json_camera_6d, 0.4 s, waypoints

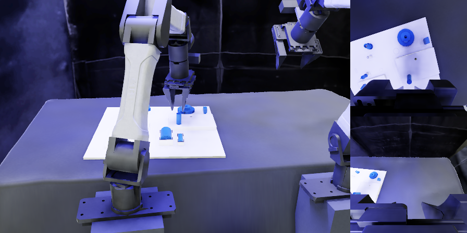R 346 -152 982, -10 40 91, 99 -5 13, 74. L 8 -29 1022, 6 83 56, 96 10 -25, 31. Camera 441, 0 -93 -38
{"right": {"position": [0.346, -0.152, 0.982], "rotation": [-0.093, -0.917, 0.389, 0.991, -0.045, 0.129], "gripper": 0.074}, "left": {"position": [0.008, -0.029, 1.022], "rotation": [0.264, -0.551, 0.792, 0.963, 0.098, -0.253], "gripper": 0.031}}

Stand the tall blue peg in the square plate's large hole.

{"right": {"position": [0.346, -0.151, 0.982], "rotation": [-0.094, -0.916, 0.390, 0.990, -0.046, 0.130], "gripper": 0.074}, "left": {"position": [0.009, -0.018, 1.032], "rotation": [0.254, -0.559, 0.790, 0.965, 0.096, -0.243], "gripper": 0.031}}
